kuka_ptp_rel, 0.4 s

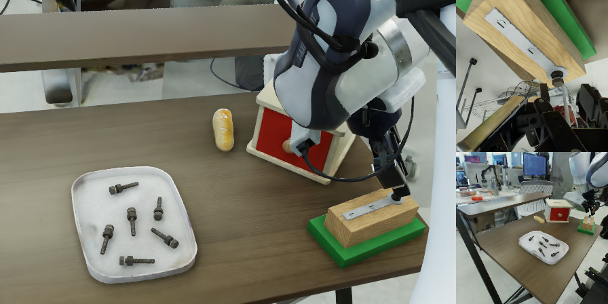R joints 4 35 -19 -113 -37 138 125, 554 -242 87, -15 -53 -83, 96 -29 2, 40. Camera -97 213 690, 74 -22 -63, -17 -98 15

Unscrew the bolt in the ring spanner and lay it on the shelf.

PTP_REL {A1 -9.75, A2 -1.90, A3 5.99, A4 0.09, A5 14.39, A6 1.91, A7 -8.05}
GRIP(40.3)
